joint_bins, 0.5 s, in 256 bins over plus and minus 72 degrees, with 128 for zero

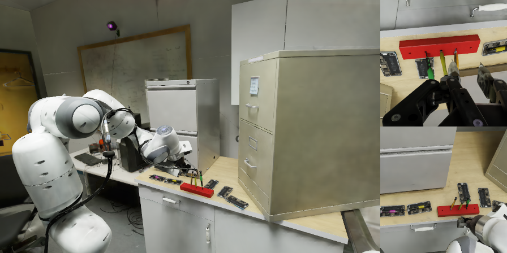R joints 0 -10 5 -145 30 167 -24, 568 41 174, 52 17 -84, -6 99 16, 34. Camera -193 -564 669, 80 56 -23, 57 -82 -4

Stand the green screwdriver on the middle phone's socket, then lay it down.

129 143 110 145 166 101 55 97
